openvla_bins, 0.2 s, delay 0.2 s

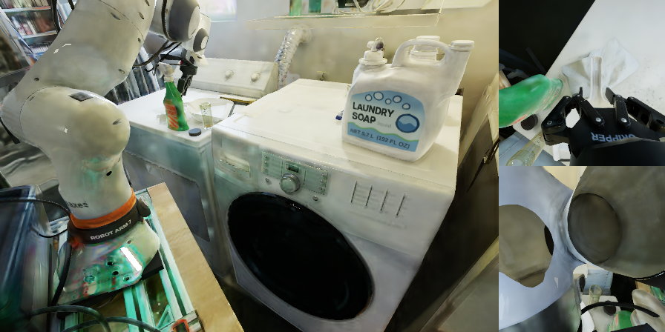R -314 -327 1121, -39 75 53, 8 -54 84, 58. Camera 429, -7 -83 -56

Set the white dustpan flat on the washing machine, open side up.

128 128 128 127 128 128 168
